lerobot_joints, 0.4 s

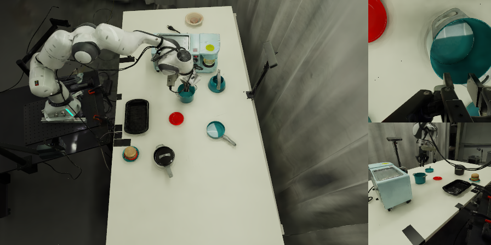R joints -3 45 -12 -80 21 127 -3, 735 -132 162, 9 13 -99, 34 93 15, 24. Camera 474 -960 1403, 12 43 -89, 96 -29 -1
{"j1.pos": -3.1, "j2.pos": 44.8, "j3.pos": -12.5, "j4.pos": -79.8, "j5.pos": 21.2, "j6.pos": 126.6, "j7.pos": -3.1, "grip.pos": 27}

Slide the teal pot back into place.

{"j1.pos": 0.3, "j2.pos": 43.2, "j3.pos": -15.8, "j4.pos": -82.4, "j5.pos": 16.2, "j6.pos": 124.7, "j7.pos": 0.3, "grip.pos": 27}
